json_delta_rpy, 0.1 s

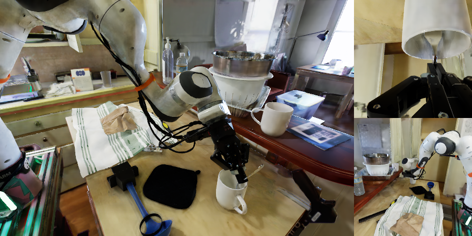R 608 -355 124, 0 -76 -65, 100 0 0, 8. Camera 291 -580 483, 40 79 -47, 90 -44 3

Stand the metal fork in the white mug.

{"arm": {"position": {"x": 1.3, "y": -0.4, "z": 0.1}, "rotation": {"roll": -0.2, "pitch": -0.1, "yaw": 0.2}, "grip": 0.46}}
